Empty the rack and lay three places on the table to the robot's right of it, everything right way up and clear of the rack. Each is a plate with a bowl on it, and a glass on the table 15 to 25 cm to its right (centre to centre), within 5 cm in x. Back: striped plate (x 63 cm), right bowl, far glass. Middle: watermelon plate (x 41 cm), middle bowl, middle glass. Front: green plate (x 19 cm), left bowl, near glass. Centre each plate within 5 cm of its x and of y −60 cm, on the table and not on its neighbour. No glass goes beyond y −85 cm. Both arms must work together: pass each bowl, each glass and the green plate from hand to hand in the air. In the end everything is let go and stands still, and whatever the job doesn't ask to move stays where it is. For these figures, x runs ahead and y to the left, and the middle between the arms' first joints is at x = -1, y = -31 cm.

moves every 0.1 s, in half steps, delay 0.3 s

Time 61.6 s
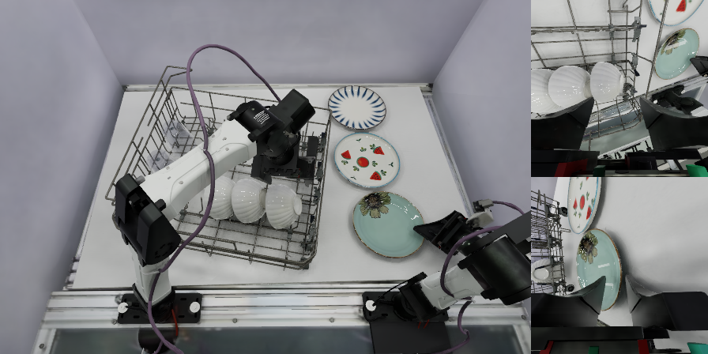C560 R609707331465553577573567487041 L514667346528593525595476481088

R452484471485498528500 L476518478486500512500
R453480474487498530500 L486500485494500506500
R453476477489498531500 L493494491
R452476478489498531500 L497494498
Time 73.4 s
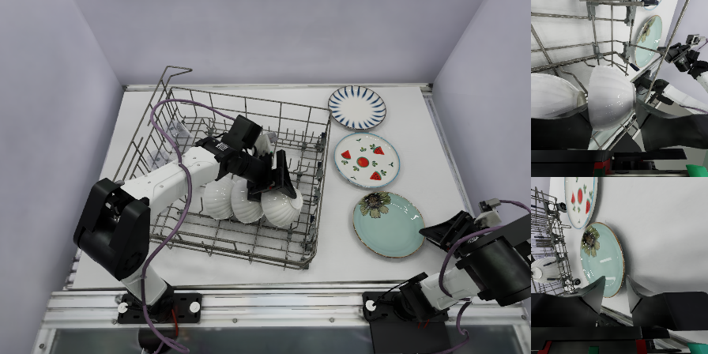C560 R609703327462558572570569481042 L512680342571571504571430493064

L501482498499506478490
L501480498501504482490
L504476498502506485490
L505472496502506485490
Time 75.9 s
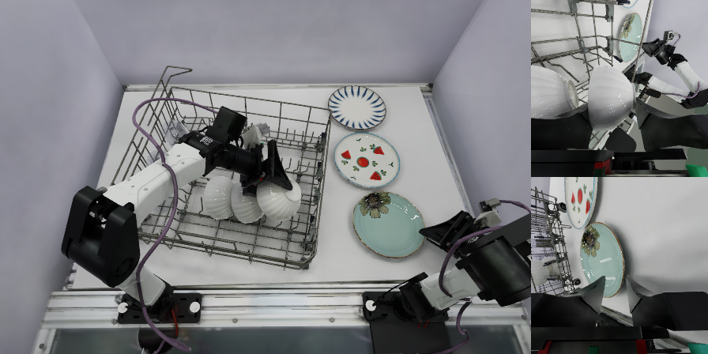C560 R609703327462558572570569481042 L510669341580560501560420496064

L501502505
L501504503
L499506502
L499506502
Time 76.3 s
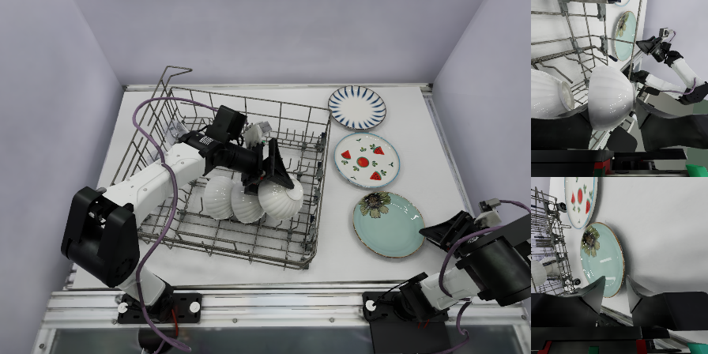C560 R609703327462558572570569481042 L511668341582557500557418494064

L499506502
L498506499
L498506499
L500506500
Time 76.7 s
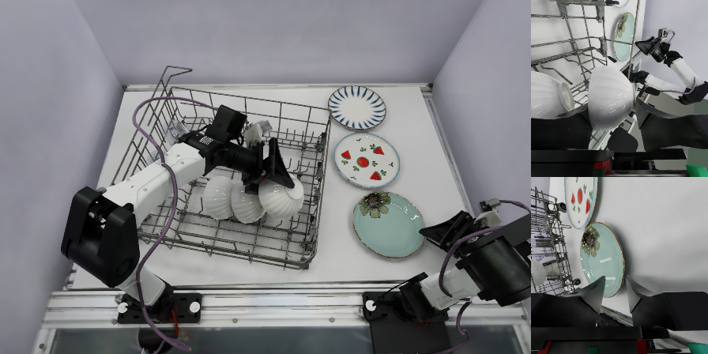C560 R609703327462558572570569481042 L512668342582557501557418494064

L498506499
L498506499
L498506499
L500506500
L500506500
L500484500502500504490
L502464501
L509456505517506510490
L514454508532510517490
L519470504542514523490
L520490498545518529490
L516502500546518532490
L513504510548518533490
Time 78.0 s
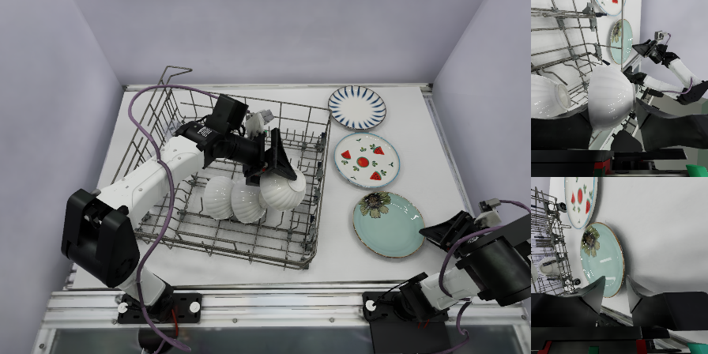C560 R609703327462558572570569481042 L513660344581558505558420486064

L511504516549518534490
L510508518548518536490
L509508517549520539490
L506506517549520539490
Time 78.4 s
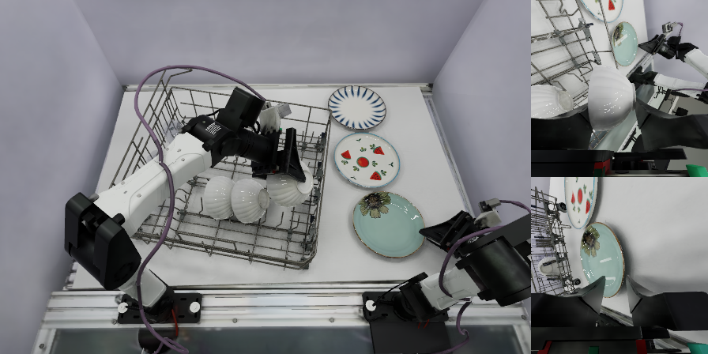C560 R609703327462558572570569481042 L517656343576564511563432463064

L505506519549520539490
L504508521551520540490
L503510523551520540490
L503510525551520540490
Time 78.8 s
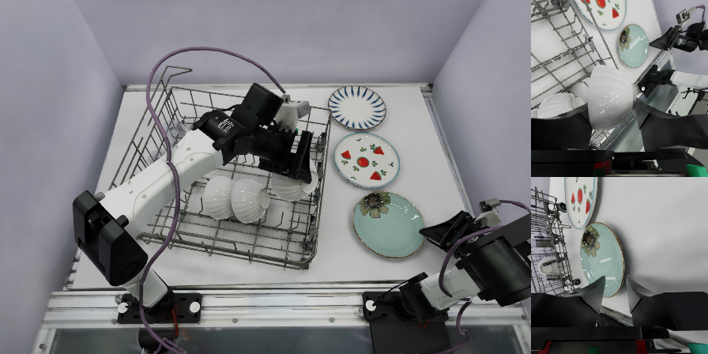C560 R609703327462558572570569481042 L520655344568571519566451444064

L505510526552520538490
L508508530554520539490
L509506531554518539490
L511502532556518538490
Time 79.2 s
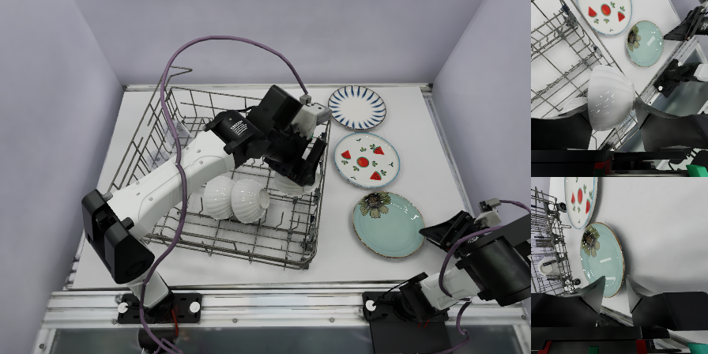C560 R609703327462558572570569481042 L522655345561575527564474428064

R497480505498496499500 L512500535556518538490
R496462511498494499500 L511498537556518538490
R488438528499488497500 L514492539554516535490
R475424541499482497500 L516488540552514531490
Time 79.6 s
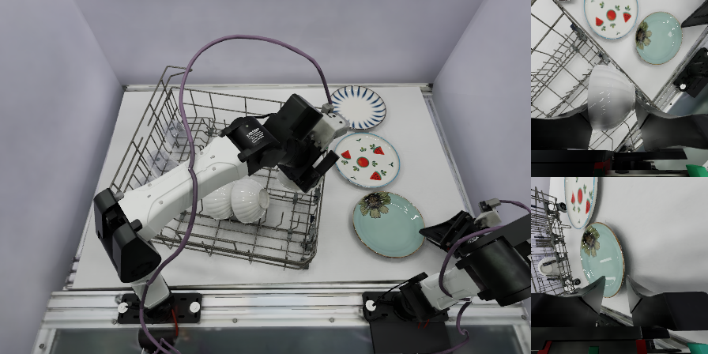C560 R609703327462558572570569481042 L525656346553577536557498418064

R465422547498480499500 L516484540549512527490
R459424545495480501500 L519480539547510526490
R455428543493482503500 L519478539546510525490
R454426542493482500500 L520478537546510525490
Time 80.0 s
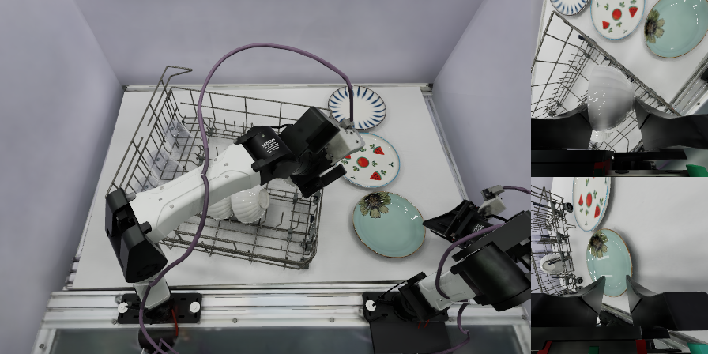C560 R609695332459559569574566487042 L526657347546577544547522414064

R465446528495488501500 L515480533538506518490
R465446528495490501506 L514480532538504518490
R462444529495488501506 L517478531540506519490
R455432541495484497500 L521478531542506523490
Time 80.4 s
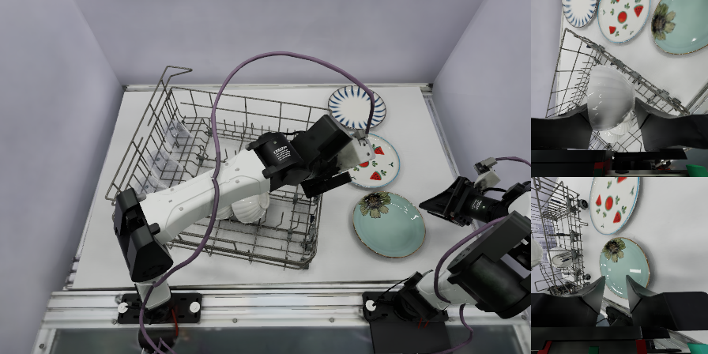C560 R603684340451560563576565496042 L529657349543574552537538415064

R449426546498482496500 L525482529543508526490
R448430544495484497500 L525480529543508526490
R449436539494484499500 L522476529545508527490
R464460525493490500500 L515470530538504518490
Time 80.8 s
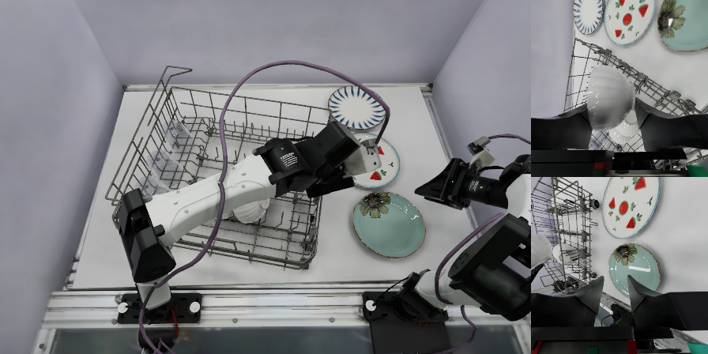C560 R598675346447561559577564503047 L531656350540571558528550418064

R463462527493492500505 L516468528540502519490
R459460529494490499505 L517468526540502519490
R449444542496486495500 L521470527544504524490
R446436547499484495500 L525472524544506524490
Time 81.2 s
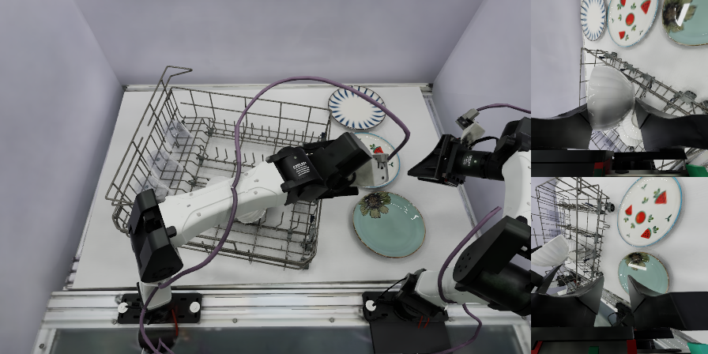C560 R591665352443563553578562510048 L534656351538568563517562423064

R447438545499486495500 L525470524546506525490
R447442543496488495500 L523468523546504525490
R443448541496488495500 L520468521546504528490
R439450540497486493500 L521472520545504529490
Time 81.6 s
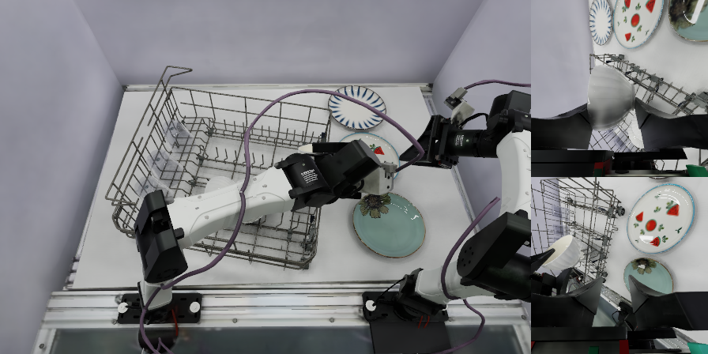C560 R584656359440564548578560517052 L537655353537563568506571430064

R437452539497486493500 L520472517545502529490
R435462535498486492500 L514476515540500526490
R437474528496486491500 L508478514534498521490
R442486519495488492500 L503480514529496517490
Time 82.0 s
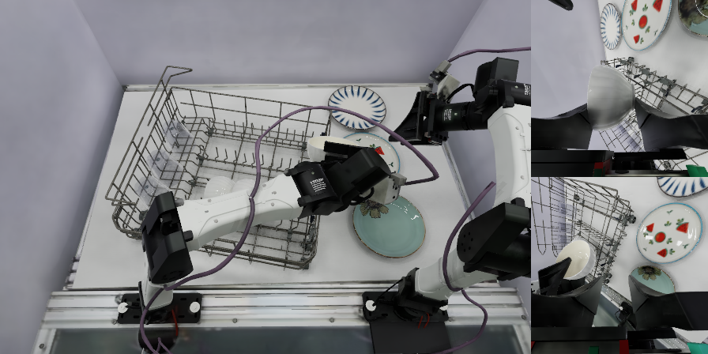C560 R575647366438565543578558525052 L541653354536556574494581441064

R453490516495490492500 L499484513526494515490
R464492513497492493500 L497490510524492514490
R476496509499496495500 L496496507520492514490
R478498506500496496500 L494498506516490512490
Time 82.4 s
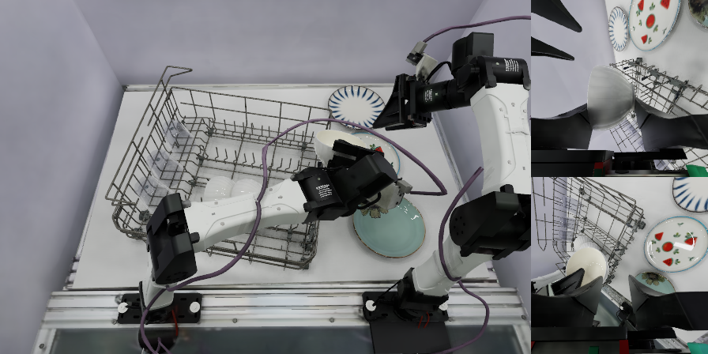C560 R566642371436568537577555532052 L544651355536551578486586450064

R479502504 L494502506514490511490
R477500507500496496500 L491502507513490510490
R475500511 L492500505512490507490
R476500513502496497500 L491496504510492506490
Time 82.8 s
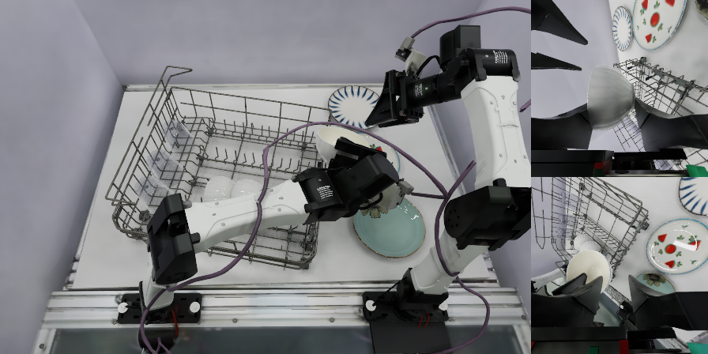C560 R562642372437570534577554534052 L544650355536549579484587453064

R475502511 L490494506508492502490
R480500509502498497500 L490496506505494503490
R486498508 L492502505
R492498509 L496504502
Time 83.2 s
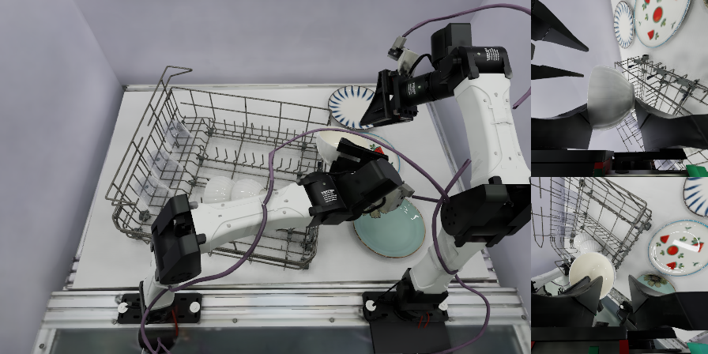C560 R559642373437571532577553536052 L544650355533547582482589457064

R493498508 L497506501
R493498508 L500504500
R493498508
R494498506
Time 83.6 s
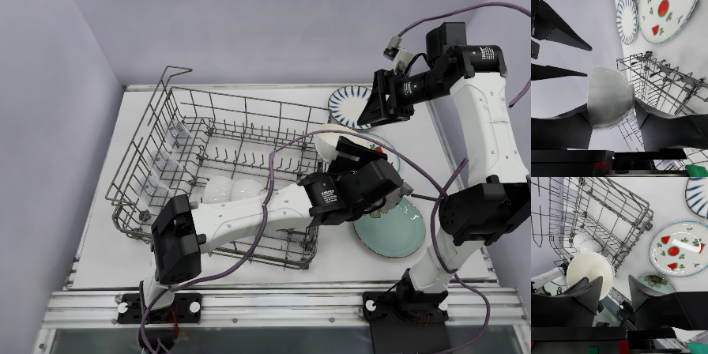C560 R558642373437571532577552536052 L543649356530545584483589459064

R497498505
R499498506
R499498506
R499498506
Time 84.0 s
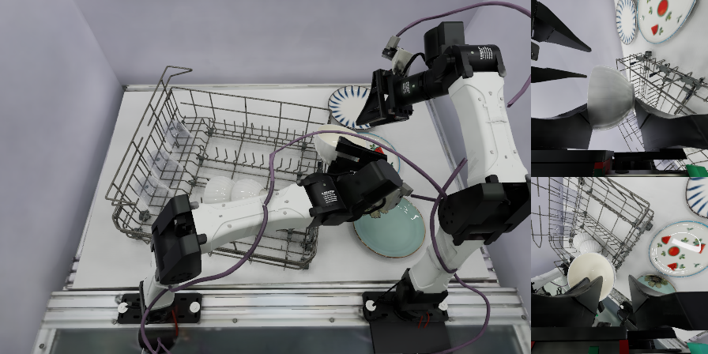C560 R557642373438572531578552536052 L543650356530545584482589459064

R500498504
hold
hold
hold
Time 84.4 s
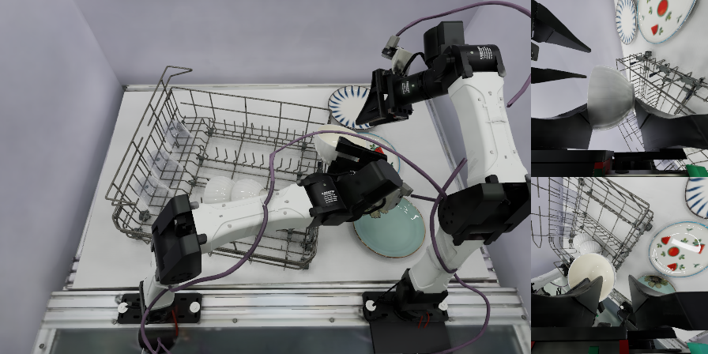C560 R557642374438571532578552536052 L543650356530545584482589459064

hold
hold
R494512494
R486524489501498498500
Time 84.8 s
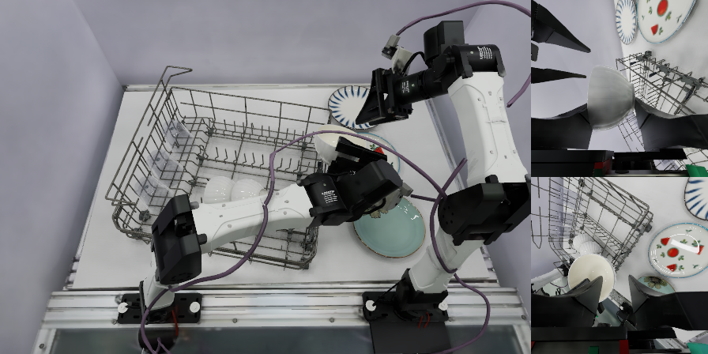C560 R557642374438571532578551536052 L543650356530545584482589458064

R478540482501498498496
R473544472
R475532471507500497494
R477520477511502497500
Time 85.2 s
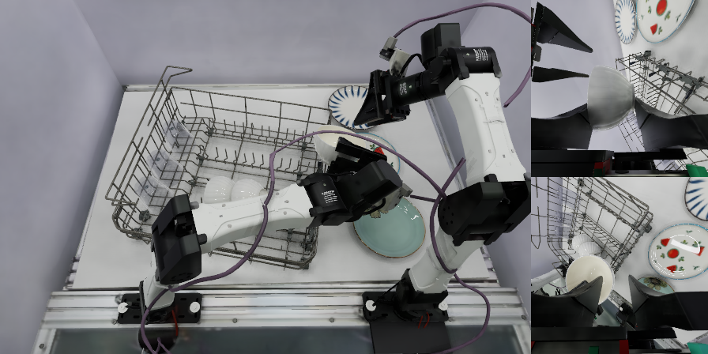C560 R556645374438572531578552536052 L543650356530546584481589458064

R487506487511502497500
R494500494508502498500
R502496497507502500460
R504498493504502500460
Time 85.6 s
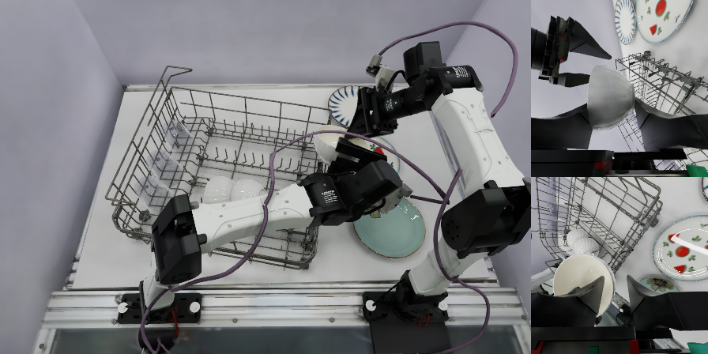C560 R551652370438573529578551537046 L543650356530546584481589458064

R503498490502502501468
R506498490501504498493 L499496502
R506498490501504498493 L500496500
R505500491498502499493 L500496500
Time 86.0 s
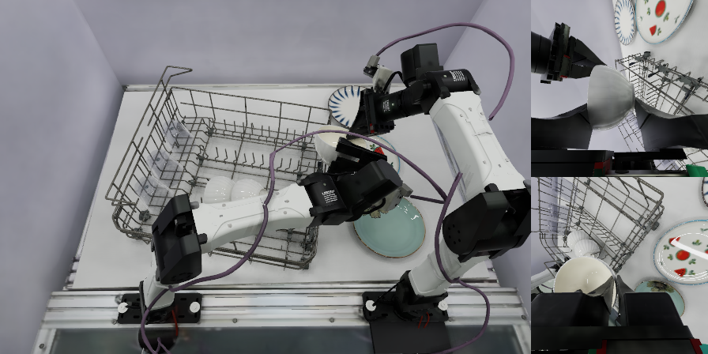C560 R550652371438572531577550539009 L543650356531546583481589458064

R502500492 L497496501501498498526
R501504494 L497496501501498498526
R500504493 L497498501501498498524
R496500495
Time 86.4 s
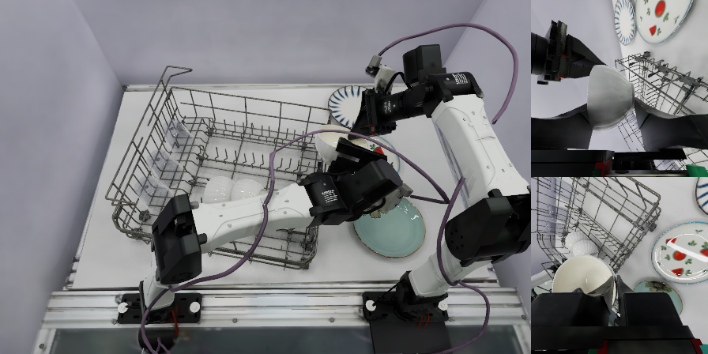C560 R551652370439572534578548540008 L544650356531546583481589458064

R495498497 L498506499
R496498500 L498508499
R495498501 L498508499
R505506519502500501496 L491498480
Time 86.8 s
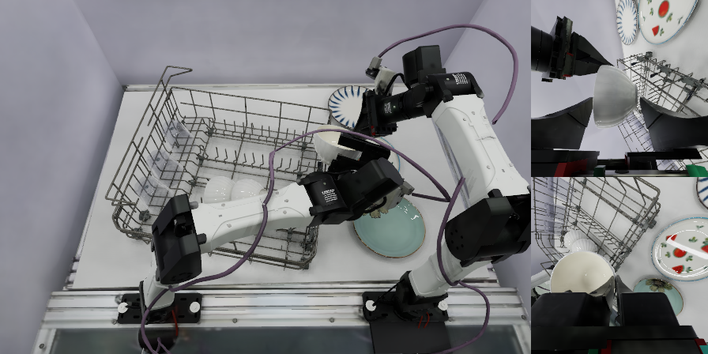C560 R551652369440573533579548538006 L544649356531545584483589459088

R514516534504502500496 L485490463
R534524556509510493496 L477480444
R550528572515516490496 L471472431
R560528583521520485496 L461466428
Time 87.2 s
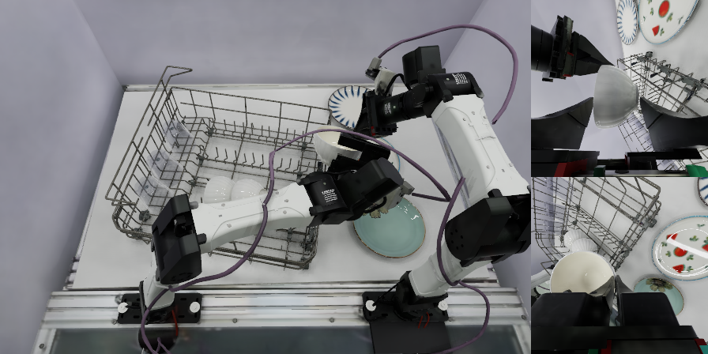C560 R552653369440573532579548537006 L544649356530545584483589459088

R565524590522524483496 L449476444494494499500
R568522597520528482496 L439494459488486497500
R565520597517532482496 L437512469481482496500
R564510603518536485496 L437526481478478494500
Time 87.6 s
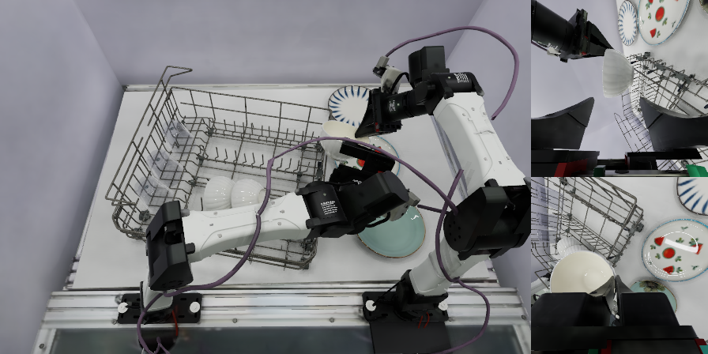C560 R558657376445574538583545532006 L543644347533544584485590459088

R560496610520538486496 L439530489477478491500
R559484617522538487496 L439528496477476488500
R561486620523538488496 L438524503476474486500
R564496615522538487496 L438526503474474485500
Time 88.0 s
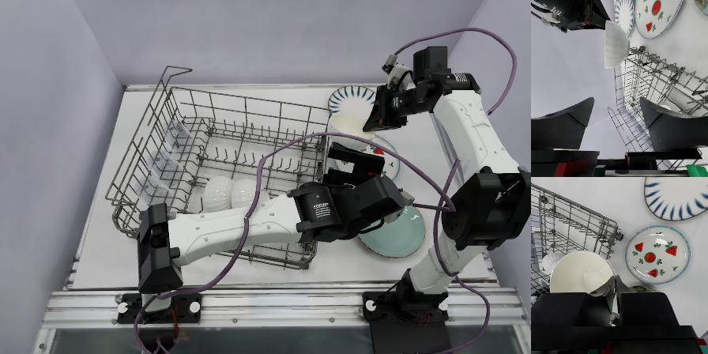C560 R566663386455577546589539521006 L537644344528548583492588452088

R566504612523538486496 L440530504472476485500
R552498589520530486496 L454522498477484488500
R551496591523530486496 L456520495477484488500
R553494595525530485496 L456520492475482487500
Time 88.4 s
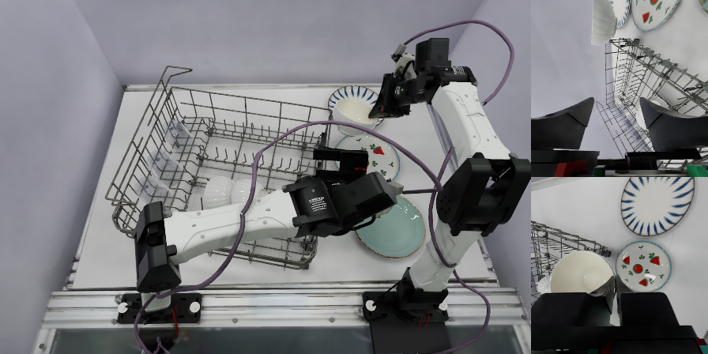C560 R573665400466577555593535508006 L531648345522552582505584445088

R560498606528532484496 L450522494473480486500
R553494590524528487496 L457516493477484488500
R556498594524528487496 L457512493478484487500
R555498598525530485496 L460512490477482484500
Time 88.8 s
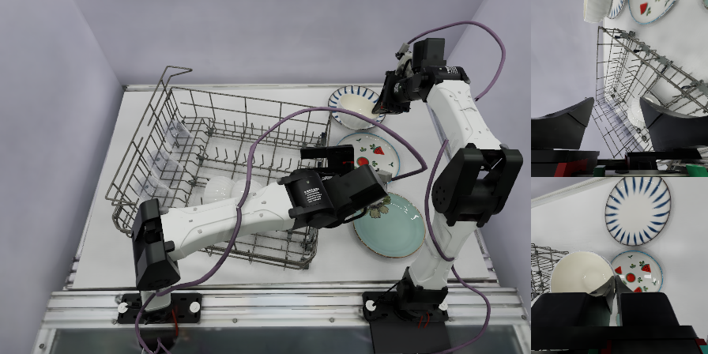C560 R578670408477577559595530498006 L526651346517558580516578440088

R557498611529534482496 L454514491474480482500
R550492593527528486496 L460512493478484487500
R551494591525530485496 L460512490477484488500
R551492594528532484496 L459516487475482487500
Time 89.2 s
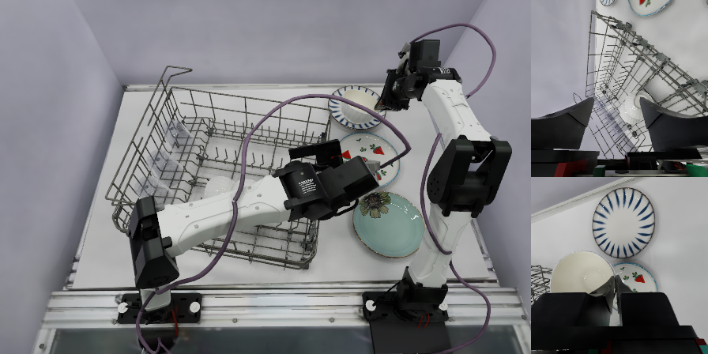C560 R583676417486576563596527489006 L522653347514563576527572436088

R557492611532536482496 L456518488473480486500
R549488594530530485496 L461512488477484488500
R551494591528532484496 L459510487477482488500
R554496588529534482496 L461510484475482487500
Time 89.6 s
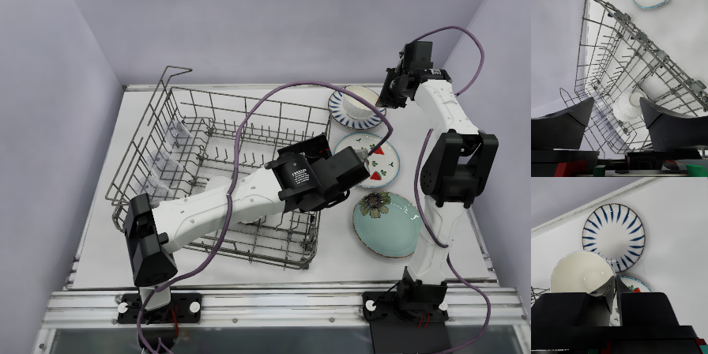C560 R588682426496575566595523479006 L518656347511568572538564433088

R560494603535538481496 L458514484472478485500
R553484587532532482496 L464508486477484488500
R546498574531530483496 L460508485474478485500
R543508565530528485496 L457510482471476483500
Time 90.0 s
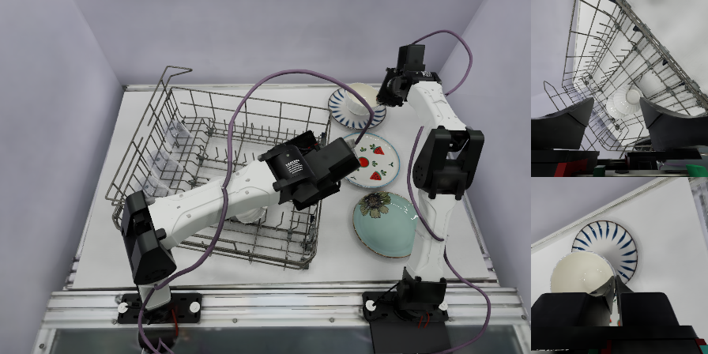C560 R593689435508572569593519469006 L513658348508573567548557433088

R537492559530524485496 L460506481474478485500
R529502550526518488496 L455510482471474483500
R522512537522514490496 L454512480467470481500
R518514532521512492496 L451516477464466478500
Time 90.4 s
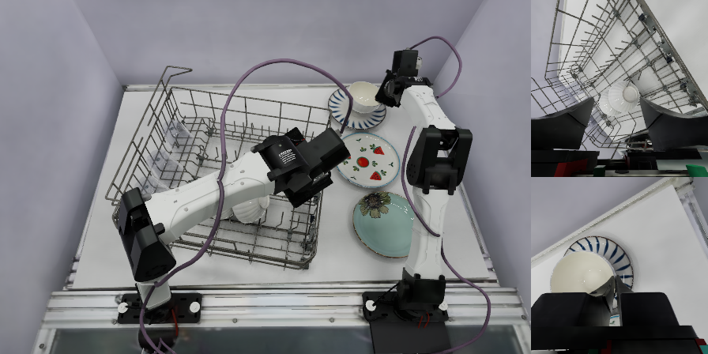C560 R598696442518569571590517460006 L509661349506579561559547434088

R517524526517510491496 L446520477461462476500
R516522516511510490496 L446520473459462475500
R515522509506508490496 L450522468458462477500
R516522505503508490532 L450524463455462478500
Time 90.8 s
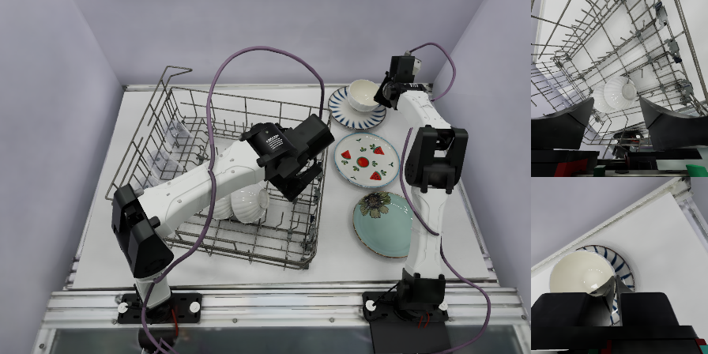C560 R599699446521563575589519459006 L503663350504584553573534440088

R515522502501508491532 L451530461454462480500
R516522500499508490527 L452532460452462478500
R515518502499508490500 L453530458452462478500
R513518501501508491500 L457528455452464478500
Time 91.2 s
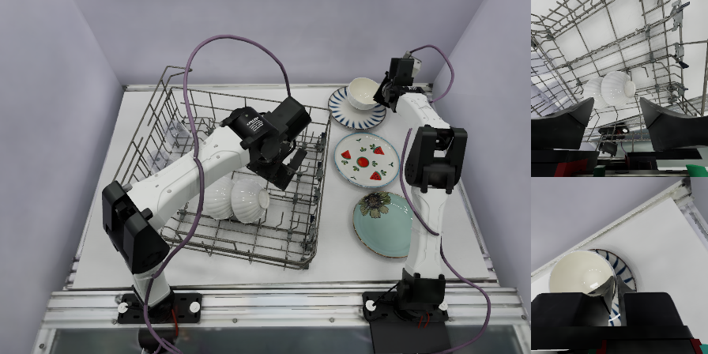C560 R599699448521561577589521459022 L497665352505590543587517454088

R511512502500506493500 L459528455454464480500
R505490499499504495500 L469534454459472483500
R504466498 L478540454464478486500
R500442493 L489530456474488489500
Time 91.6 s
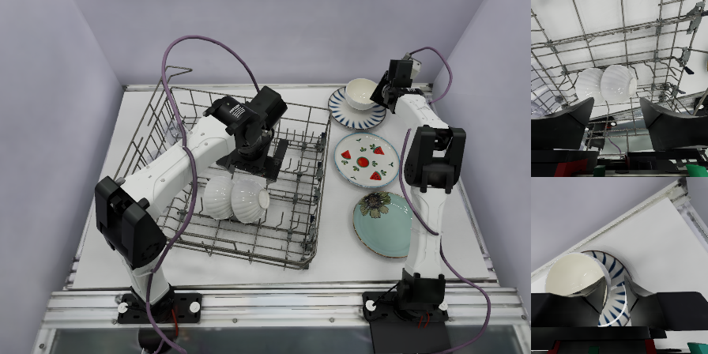C560 R600700448524560576588519457036 L490669352508595529596501471088

R497426489 L498514464482494491500
R496420488 L503502472489498491500
R494414487 L503496476491498492500
R492410493506498501500 L499496474490500494500
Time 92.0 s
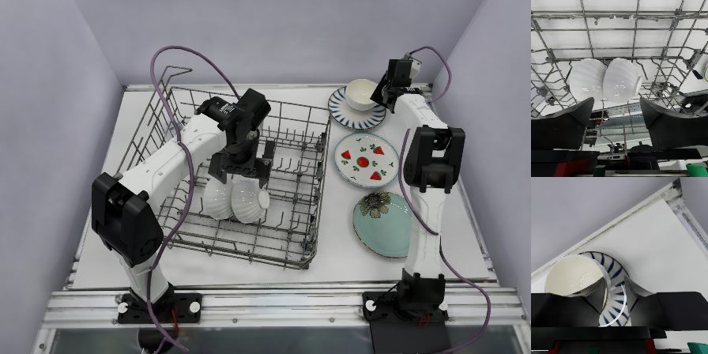C560 R601700447527560575588517455036 L486675350509598518598494484088

R494404494509498501500 L498498473489500496500
R494396494509498501500 L497500475490502497500
R494390494512498500500 L496502479491500499500
R493386496512498500500 L493502484495500501500
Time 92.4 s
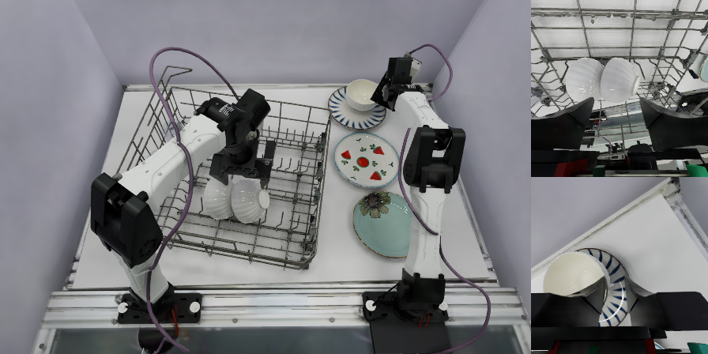C560 R601700446527563573588515454036 L487674349511598517598492485088

R493384496513498501500 L494502490
R492384498513498501500 L496502495
R492388498513498501500
R493392500513498501500
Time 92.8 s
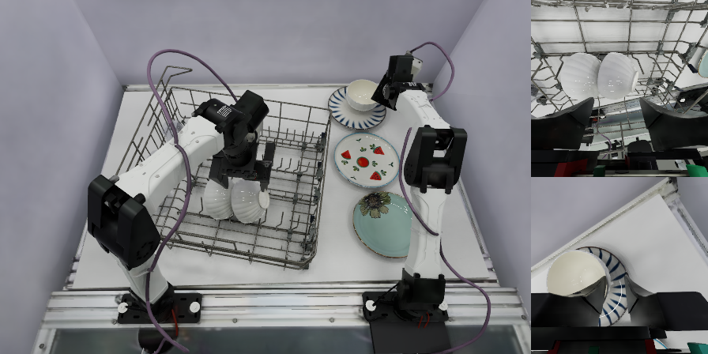C560 R601698445527564572588514454036 L487674347513598515598489485088

R493398500514498499500
R492400502514498499500
R493404503516498500500
R493406503515498502500
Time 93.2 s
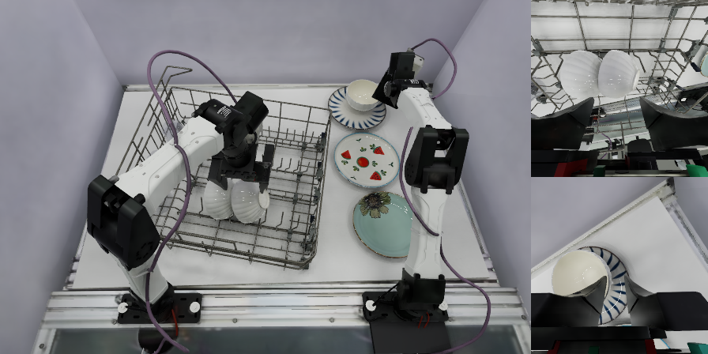C560 R600695444527565571588514454036 L487674346512598514598490485088

R495406501513498501500
R495412501513498501500
R495430504512498500500
R496462502506498501500
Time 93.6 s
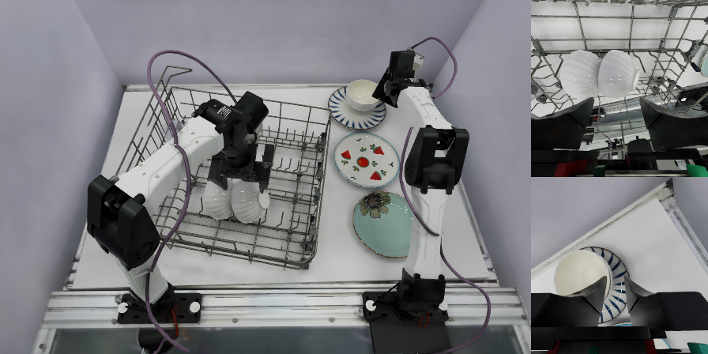C560 R600693444528564572588514454036 L487674346512598514598490485088

R496500500
R497526498495498501500
R498534496493498500500
R497532498495498501500
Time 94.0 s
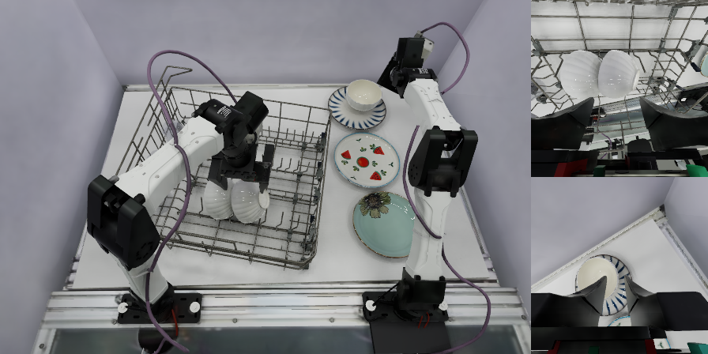C560 R600679445528557577588518455036 L487674346512598514598490485088

R497530498495498501500
R498530499
R498526499
R500524500
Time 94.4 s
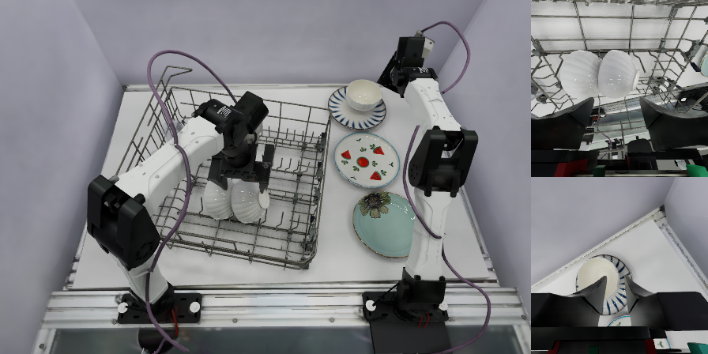C560 R600679445527558577588518456036 L487674346512598514598490485088

R502522501
R502518501
R501514503
R502508501
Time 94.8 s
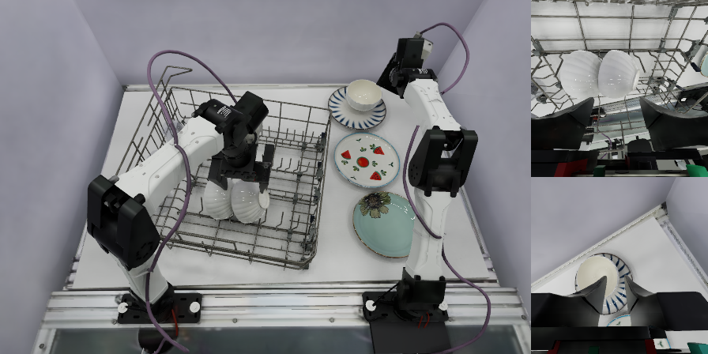C560 R599681444527559576588518456036 L487674346512598514598490485088

hold
R501496503
R501494503
R501494503
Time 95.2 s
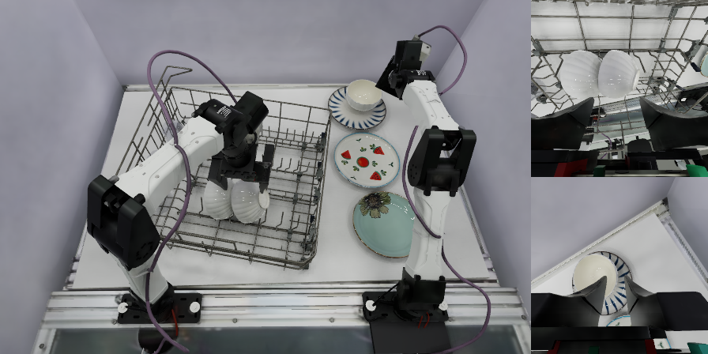C560 R599683444526560575588517456036 L487674346512598514598490485088

R501494503 L502506501
R501494503 L502512501
R501494503 L502518501
R502496501 L500524500
R502496501 L499528497
R502496501 L499524497
